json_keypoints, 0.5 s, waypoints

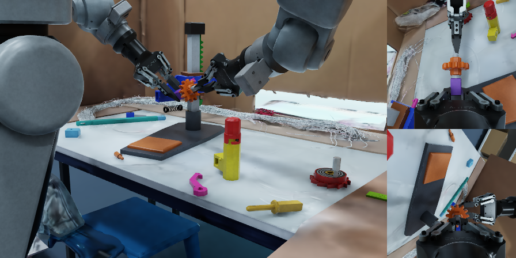R 387 -77 149, 16 92 -35, -44 38 81, 9. L 404 -1 119, 38 -61 -69, -88 -1 -48, 20. Camera -270 -672 272, 71 66 -24, 68 -73 1
{"right": {"points": [368.0, -187.4, 190.8, 393.5, -82.0, 137.6, 381.0, -71.1, 160.8]}, "left": {"points": [357.8, 72.6, 202.6, 386.0, -1.0, 109.9, 421.2, -0.5, 128.9]}}

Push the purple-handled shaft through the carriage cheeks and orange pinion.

{"right": {"points": [368.4, -187.6, 191.0, 407.9, -94.4, 111.8, 367.3, -59.1, 186.9]}, "left": {"points": [356.9, 69.9, 204.0, 394.3, -2.8, 115.6, 411.9, -2.4, 125.0]}}
